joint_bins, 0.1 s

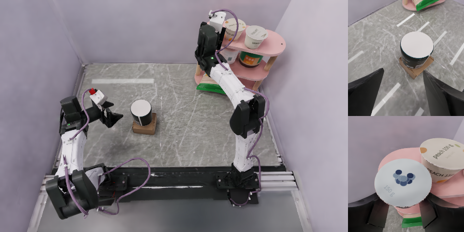R joints 23 115 114 0 47 1, 572 -194 388, 91 -41 -2, -41 -91 1, 53. L joints 18 57 38 -15 63 29, 281 252 214, 63 -73 -26, -75 -66 2, 79. Camera -187 17 949, 51 -3 -86, -2 -100 3

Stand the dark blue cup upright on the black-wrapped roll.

131 126 129 125 131 128 144 128 128 128 128 128 128 234
